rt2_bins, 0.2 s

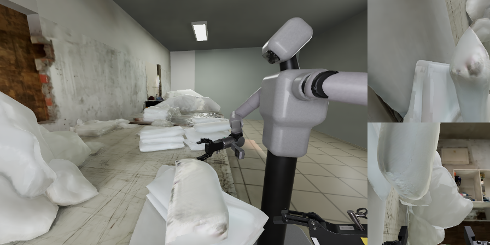R 399 125 154, 76 65 -2, 2 1 100, 70. L 179 499 124, 77 -38 -52, 47 -23 86, 70. Camera 350 794 426, 18 -96 -20, -98 -18 0

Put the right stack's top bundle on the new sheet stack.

0 128 126 132 128 128 128 0 128 128 128 128 128 128 0
